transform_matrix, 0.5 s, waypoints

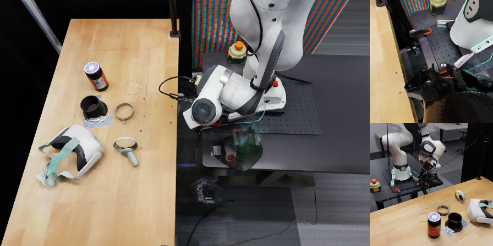R 157 106 63, -15 -52 -84, -95 31 -2, 46. Camera 237 600 904, 3 -45 -89, -100 -6 -1
matrix: -0.274 -0.950 -0.152 0.157 -0.797 0.312 -0.517 0.106 0.538 -0.020 -0.843 0.063; gripper: 0.046

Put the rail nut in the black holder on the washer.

matrix: -0.272 -0.947 -0.171 0.139 -0.805 0.321 -0.499 0.123 0.527 0.002 -0.850 0.050; gripper: 0.045
